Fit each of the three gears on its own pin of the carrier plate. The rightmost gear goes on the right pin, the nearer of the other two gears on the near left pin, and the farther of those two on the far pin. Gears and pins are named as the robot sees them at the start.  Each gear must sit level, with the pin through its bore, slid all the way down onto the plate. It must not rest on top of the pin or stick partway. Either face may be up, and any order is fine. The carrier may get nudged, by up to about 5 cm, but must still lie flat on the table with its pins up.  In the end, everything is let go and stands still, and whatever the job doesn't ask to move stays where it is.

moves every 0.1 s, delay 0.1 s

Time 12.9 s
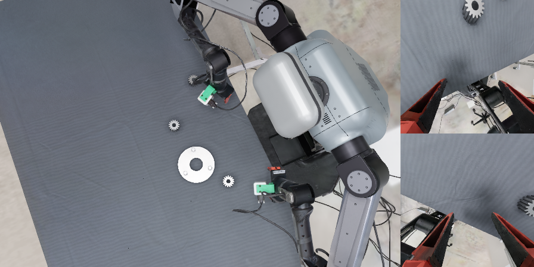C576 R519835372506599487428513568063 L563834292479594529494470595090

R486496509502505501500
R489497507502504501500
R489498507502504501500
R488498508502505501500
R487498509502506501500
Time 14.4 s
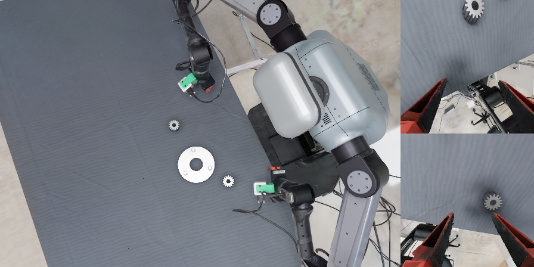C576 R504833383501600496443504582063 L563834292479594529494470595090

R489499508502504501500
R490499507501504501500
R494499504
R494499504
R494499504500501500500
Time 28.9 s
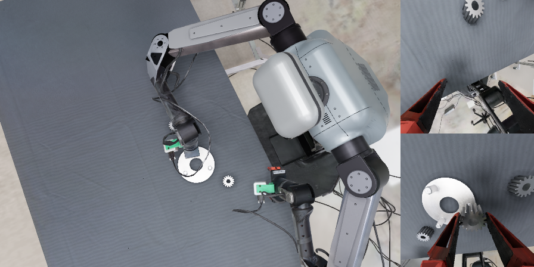C576 R494836322500600500479500598042 L563834292479594529494470595090

R505499500
R505500500
R504501500
R503502500
R503504500
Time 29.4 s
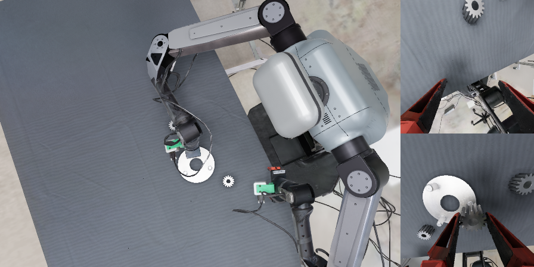C576 R495836322500600500478500598042 L563834292479594529494470595090

R504506500
R504507500
R503505501
R502503501
R502501501
R502501501
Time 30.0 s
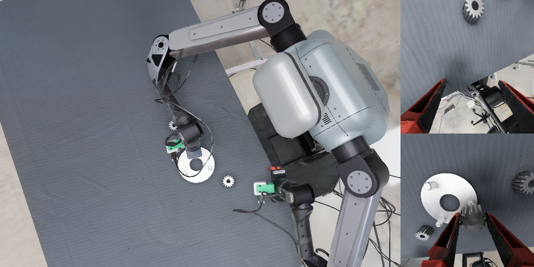C576 R496837321500600500478500598042 L563834292479594529494470595090

R501502501
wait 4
R501501500
R502502501
R502504501
R501505501
R500504500
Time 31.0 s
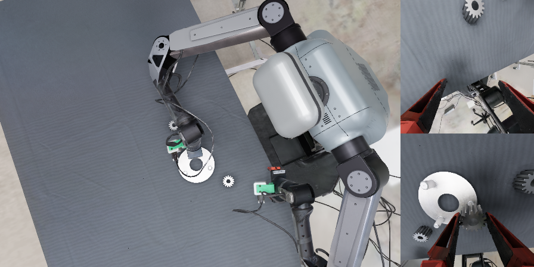C576 R496838322500600500478500598042 L563834292479594529494470595090

R500504500
R499504500
R500505500
R500503500
R501504500
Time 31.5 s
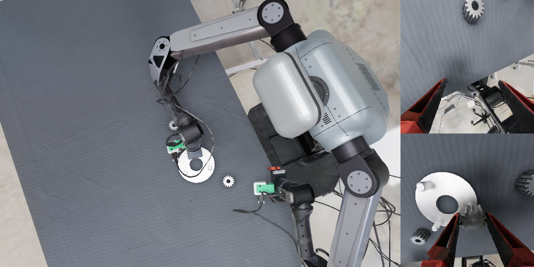C576 R496840322500600501478499598042 L563834292479594529494470595090

R501505500
R501505500
R501505500
R501505500
R501505500
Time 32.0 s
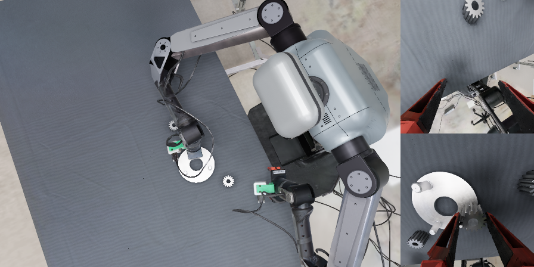C576 R496842322500600501478499598042 L563834292479594529494470595090

R501505500
R501505500
R501505500
R501505500
R501505500
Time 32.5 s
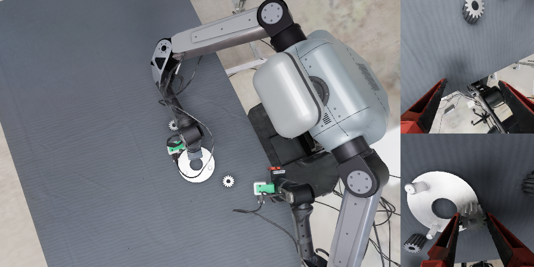C576 R496844322500600501478499598042 L563834292479594529494470595090

R501505500
R501505500
R501505500
R500506500
R499505499
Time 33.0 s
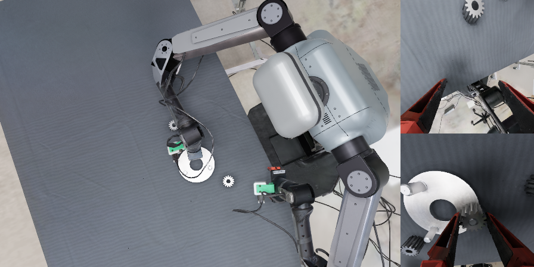C576 R496846322500600501478499597042 L563834292479594529494470595090

R499505499
R500505500
R500504500
R499504500
R500505500
R500505500
R500504500
R500503500
R500501500
R500501500500502500522
R500501500499502500522
R500501500499501500519
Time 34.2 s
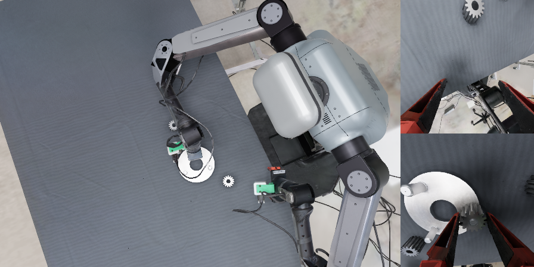C576 R496846322500600501478499598051 L563834292479594529494470595090

hold
hold
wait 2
R500493501
R500486501
R498480502
